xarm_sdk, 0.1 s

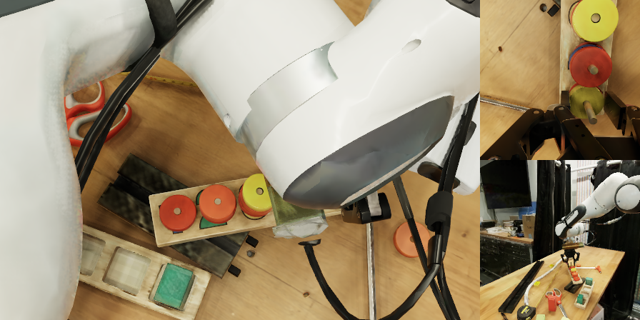R 639 -108 43, -13 0 -99, 61 79 -8, 36. Camera 461 -134 677, 20 17 -96, 64 -76 0
arm.set_servo_cartesian([639.5, -107.6, 43.0, -175.2, -5.8, 141.5])
arm.set_gripper_position(380)

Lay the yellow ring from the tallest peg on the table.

arm.set_servo_cartesian([641.5, -108.1, 54.9, -174.9, -5.9, 141.4])
arm.set_gripper_position(241)
